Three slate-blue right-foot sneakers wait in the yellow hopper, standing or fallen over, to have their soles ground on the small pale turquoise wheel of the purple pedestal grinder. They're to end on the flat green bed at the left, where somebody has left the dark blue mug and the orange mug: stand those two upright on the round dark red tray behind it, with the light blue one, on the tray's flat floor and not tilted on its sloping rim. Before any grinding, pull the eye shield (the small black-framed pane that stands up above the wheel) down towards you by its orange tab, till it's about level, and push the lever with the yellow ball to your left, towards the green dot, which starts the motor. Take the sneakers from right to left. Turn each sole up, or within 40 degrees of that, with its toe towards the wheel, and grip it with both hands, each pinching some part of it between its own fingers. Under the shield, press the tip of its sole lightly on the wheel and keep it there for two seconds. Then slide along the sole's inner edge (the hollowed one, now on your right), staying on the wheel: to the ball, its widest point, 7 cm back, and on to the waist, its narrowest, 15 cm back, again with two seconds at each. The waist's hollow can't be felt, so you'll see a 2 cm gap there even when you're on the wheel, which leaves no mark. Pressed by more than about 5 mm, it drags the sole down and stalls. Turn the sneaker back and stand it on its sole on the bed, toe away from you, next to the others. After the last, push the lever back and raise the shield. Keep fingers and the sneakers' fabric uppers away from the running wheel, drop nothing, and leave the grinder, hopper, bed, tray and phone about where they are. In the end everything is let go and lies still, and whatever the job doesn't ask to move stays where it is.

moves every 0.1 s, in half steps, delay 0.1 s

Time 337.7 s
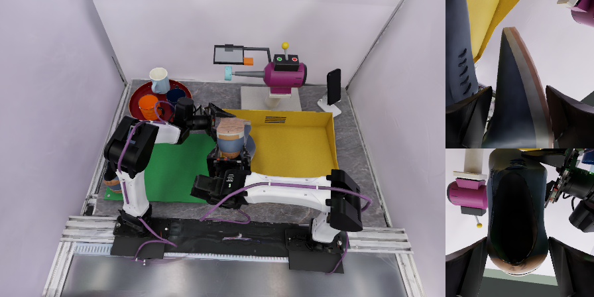C560 R508664354511542590401512506078 L513687387595521524506415552072

R496502500
R496502500
R496500500
R496500500
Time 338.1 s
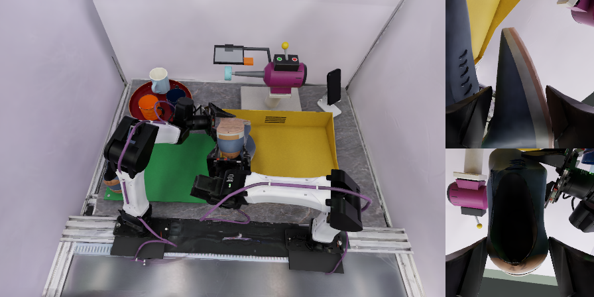C560 R508664354511542590401512506078 L513687387595521524506414551072

R496500500
hold
hold
hold
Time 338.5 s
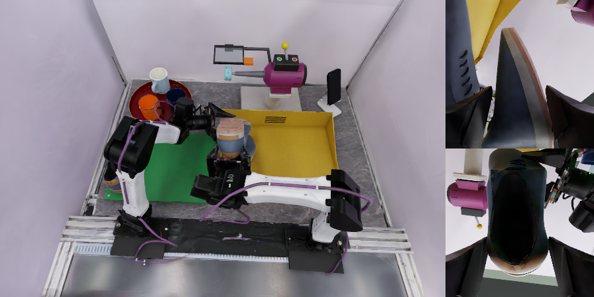C560 R508664354511543590401512506078 L513687387595521524506414551072

hold
hold
hold
hold
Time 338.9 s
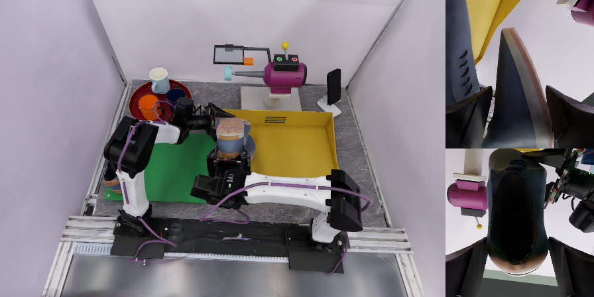C560 R508664354511543590401511506078 L513687387595521524506414551072

hold
hold
hold
hold
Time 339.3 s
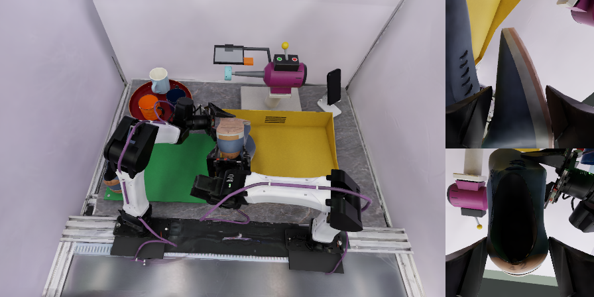C560 R508664354510543590401511506078 L513687387595521524506414551072

hold
hold
hold
hold
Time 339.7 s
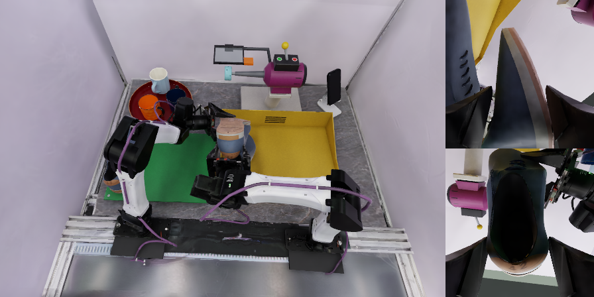C560 R508664354510543590401511506078 L513687387595521524506414551072

R498498501499500503514
R498498501499500503506
R498498501500500500506
R506504499497498488500
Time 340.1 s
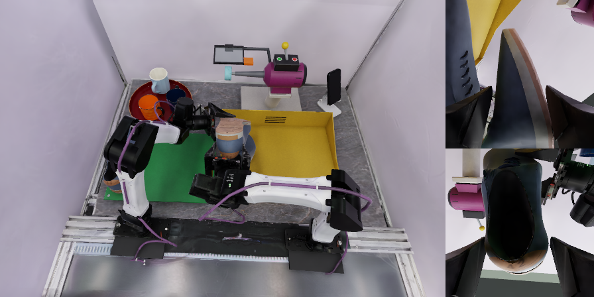C560 R507663355508542590400501508084 L513687387595521525506414551071

R514512496495498475500
R517512497495496473500
R517512497495498473500
R515504477496498474500
